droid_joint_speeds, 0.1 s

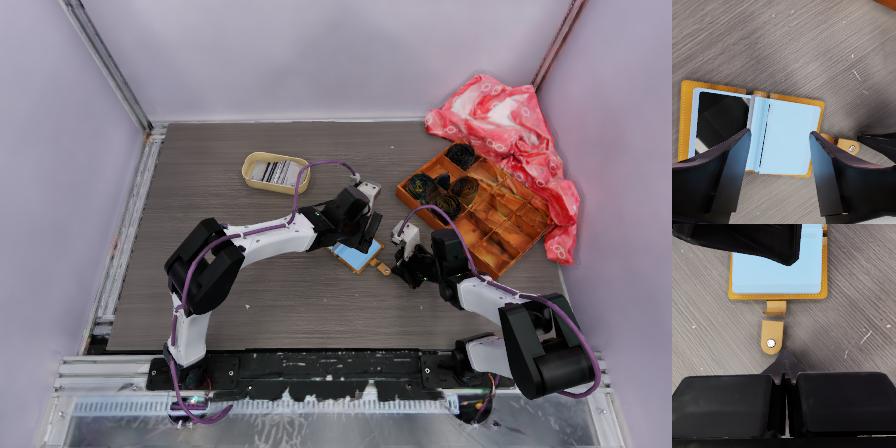R joints 14 73 17 13 -31 -21, 242 -163 19, 47 66 -59, 78 -62 -8, 0. L joints -51 116 79 -13 -6 -17, 322 -74 50, 49 -43 -76, -55 -83 12, 62. Camera -158 -29 966, 49 1 -87, -1 -100 -2

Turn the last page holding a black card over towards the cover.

[0.03, -0.01, 0.02, -0.03, 0.03, 0.01, 1.00, -0.12, 0.13, 0.19, -0.20, -0.29, 0.02, 0.25]
